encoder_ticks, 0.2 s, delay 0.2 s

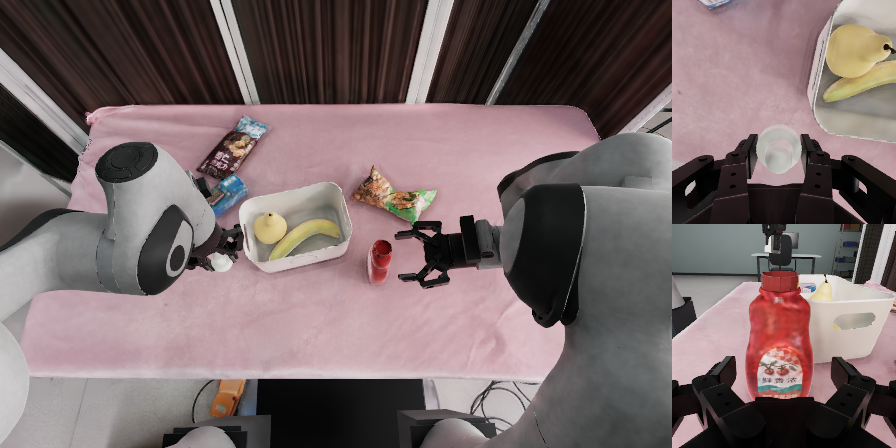R joints -3 29 -18 -137 72 90 146, 394 -166 83, 1 97 -23, 100 -1 1, 84. L joints -10 -20 2 -156 -1 135 -74, 369 195 180, -4 -2 -100, 36 -93 1, 36. Camera 136 -40 864, 40 1 -92, -3 -100 -3
2018,2381,1841,489,2866,3077,3708,84,1939,1821,2069,268,2037,3579,1211,36

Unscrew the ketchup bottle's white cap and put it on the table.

1974,2335,1800,507,2779,3012,3755,85,2042,1909,2179,207,2104,3752,1372,0
